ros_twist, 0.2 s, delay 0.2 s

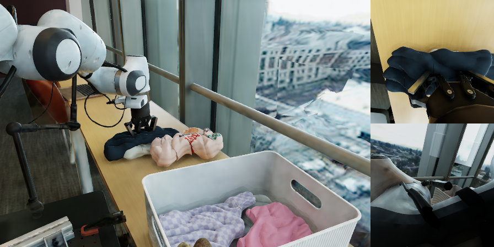R 520 584 23, 2 1 -100, 97 22 3, 40. Camera 295 -420 527, 35 85 -39, 92 -38 0

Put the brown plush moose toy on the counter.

twist: {linear: {x: 0.001, y: -0.041, z: 0.204}, angular: {x: -0.01, y: 0.00, z: 0.07}}
gripper: {position: 0.076}
